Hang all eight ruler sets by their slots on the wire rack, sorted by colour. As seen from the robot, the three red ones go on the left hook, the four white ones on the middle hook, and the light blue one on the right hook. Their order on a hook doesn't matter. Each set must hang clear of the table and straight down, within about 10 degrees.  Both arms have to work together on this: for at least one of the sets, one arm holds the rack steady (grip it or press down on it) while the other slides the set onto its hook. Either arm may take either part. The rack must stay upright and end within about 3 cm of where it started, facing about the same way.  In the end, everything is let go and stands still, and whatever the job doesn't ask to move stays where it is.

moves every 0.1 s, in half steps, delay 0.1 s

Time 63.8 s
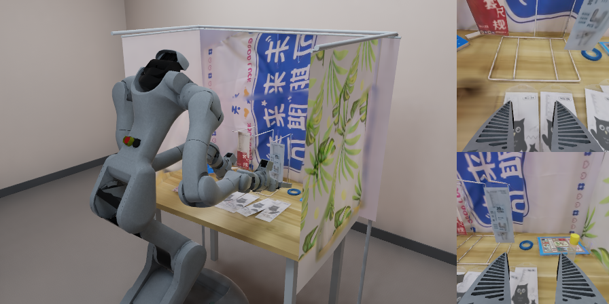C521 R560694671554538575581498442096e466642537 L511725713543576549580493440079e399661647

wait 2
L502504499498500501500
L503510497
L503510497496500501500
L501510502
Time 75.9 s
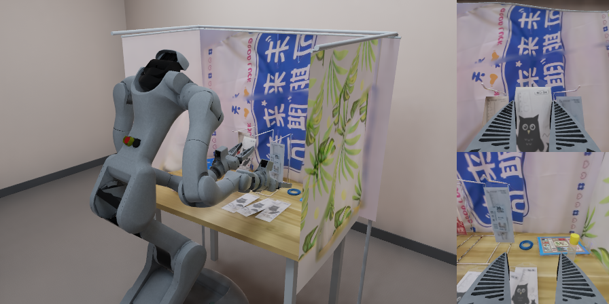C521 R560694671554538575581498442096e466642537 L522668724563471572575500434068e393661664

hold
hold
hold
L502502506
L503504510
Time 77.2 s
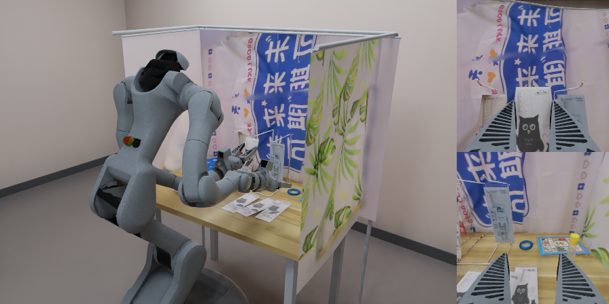C521 R560694671554538575581498442096e466642537 L525670728563470571575501434068e398661663

L509506514e516500497
L507506515e515500496
L513504512
L517500520
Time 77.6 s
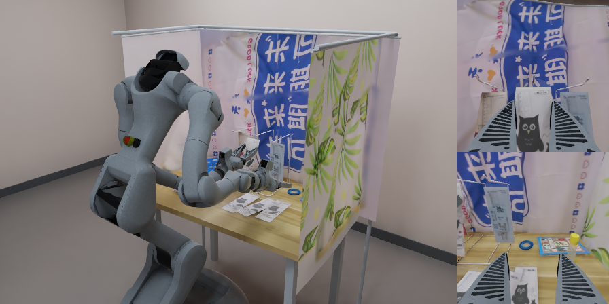C521 R560694671554538575581498442096e466642537 L526672731563471572575500434068e401661664

L524498532
L529500541
L534498547
L534498550
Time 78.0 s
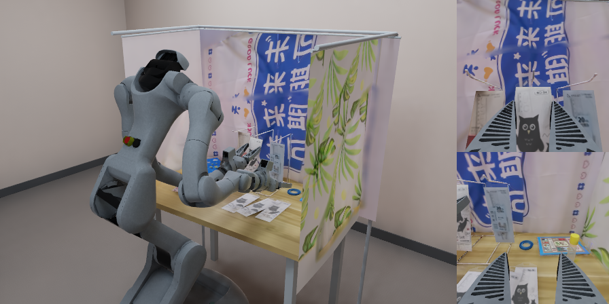C521 R560694671554538575581498442096e466642537 L531673737563471572575500434068e407660668

L529496541
L523496533
L514496520
L505496509
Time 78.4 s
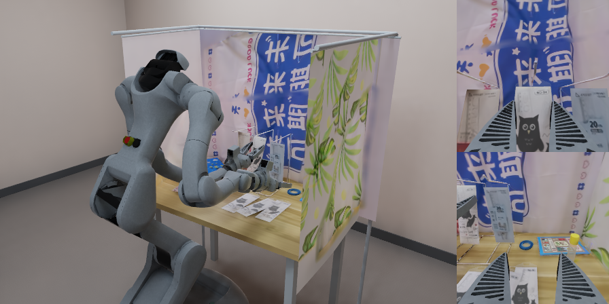C521 R560694671554538575581498442096e466642537 L536673744563471572575501434067e413659673

L501496504
hold
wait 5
L499502498500500500521
L499502498500500500521
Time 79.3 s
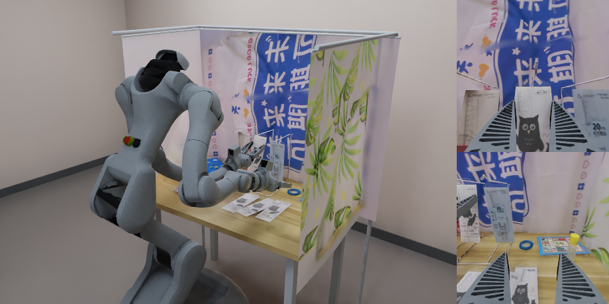C521 R560694671554538575581498442096e466642537 L537673745563470572575500434071e414659673

R483508514497500503495 L485508479494500505513
R468516530493502504495 L472512461488500510500
R447524555490504506494 L446532433475500521500
R436530570488504510494 L428544417469498526500
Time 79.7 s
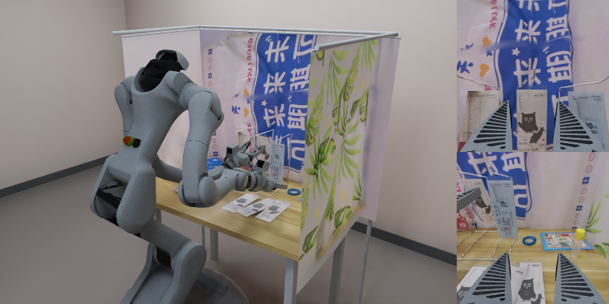C521 R554699674554543572581498441090e465644539 L534673740564476573575499434087e405660666

R431530576486504512494 L402558433463496528500
R433528579485504510494 L390566459462494527500
R435528581486506509500 L387566499467492523495
R436530580486506509500 L393564522471492519495
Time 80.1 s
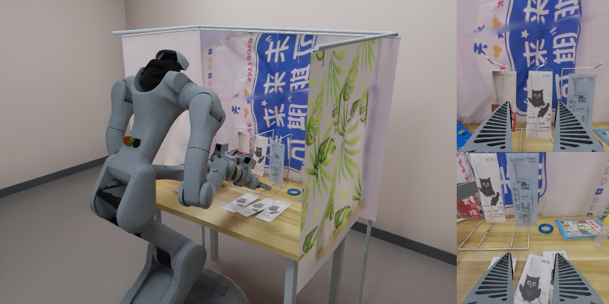C521 R538707688551556565580498440081e462651553 L516681731563505577577497437086e383659647

R441538573485504513500 L398560534473492518500
R449544569483504514500 L401558534473492518500
R467540554483504514500 L401556534473490518500
R481536540485502513500 L401554534473490515500
